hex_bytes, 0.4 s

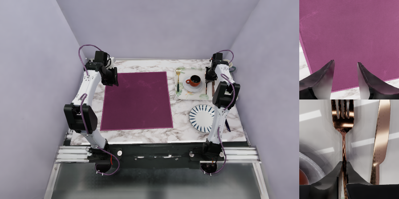R 435 915 682, 7 92 38, 98 0 -19, 6. L -218 757 546, 19 87 46, 98 -18 -6, 36. Camera 947, 0 87 49, 100 0 0

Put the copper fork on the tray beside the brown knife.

7F480280A800800800FFF80080080080080080094D
